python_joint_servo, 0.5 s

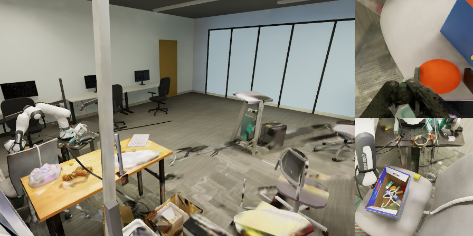R joints -11 60 -19 -109 38 141 -3, 389 -244 -290, -26 25 -93, 83 55 -8, 64. Camera 2013 1873 1003, -93 -17 -34, -18 98 0
arm.servo_j([-0.186, 1.042, -0.337, -1.910, 0.668, 2.457, -0.049])
arm.gripper.move(0.064)

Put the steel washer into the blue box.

arm.servo_j([-0.159, 0.977, -0.364, -1.960, 0.654, 2.435, -0.045])
arm.gripper.move(0.061)
